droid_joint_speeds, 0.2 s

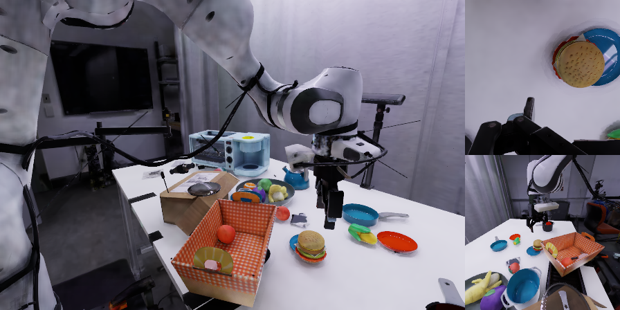R joints -2 18 -11 -115 7 132 28, 588 -124 135, 0 3 -100, 71 71 2, 88. Camera 117 -400 446, 56 78 -27, 80 -59 -4

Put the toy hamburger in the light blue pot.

[0.05, 0.01, 0.01, -0.01, -0.04, 0.03, 0.11, 0.00]
